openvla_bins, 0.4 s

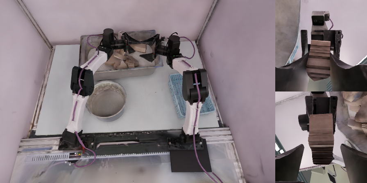R 27 -251 945, -91 -31 29, -1 69 72, 83. L 7 -278 971, 97 -16 20, 3 -70 -71, 37. Camera 966, 1 -46 -89

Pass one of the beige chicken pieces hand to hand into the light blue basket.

129 128 128 129 129 127 192 128 128 128 128 128 128 79
